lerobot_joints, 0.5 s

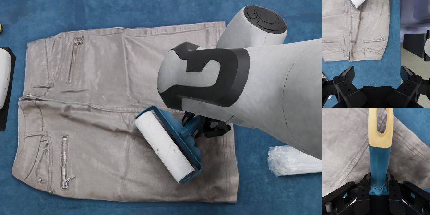R joints 20 15 -1 -140 33 144 -2, 408 -70 50, -21 26 -94, -80 -61 1, 25. L joints 0 -42 0 -154 -1 112 46, 327 246 315, 0 -1 -100, -100 2 0, 85. Camera 152 0 869, 34 0 -94, -1 -100 0
{"right_j1.pos": 19.8, "right_j2.pos": 15.3, "right_j3.pos": -1.0, "right_j4.pos": -140.2, "right_j5.pos": 32.9, "right_j6.pos": 144.3, "right_j7.pos": -2.4, "right_grip.pos": 30, "left_j1.pos": -0.2, "left_j2.pos": -41.7, "left_j3.pos": -0.3, "left_j4.pos": -153.6, "left_j5.pos": -0.6, "left_j6.pos": 112.0, "left_j7.pos": 45.8, "left_grip.pos": 100}

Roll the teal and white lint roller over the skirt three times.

{"right_j1.pos": 27.5, "right_j2.pos": 8.3, "right_j3.pos": -3.1, "right_j4.pos": -140.1, "right_j5.pos": 16.3, "right_j6.pos": 146.4, "right_j7.pos": 35.0, "right_grip.pos": 0, "left_j1.pos": -0.2, "left_j2.pos": -41.7, "left_j3.pos": -0.3, "left_j4.pos": -153.6, "left_j5.pos": -0.6, "left_j6.pos": 112.0, "left_j7.pos": 45.8, "left_grip.pos": 100}
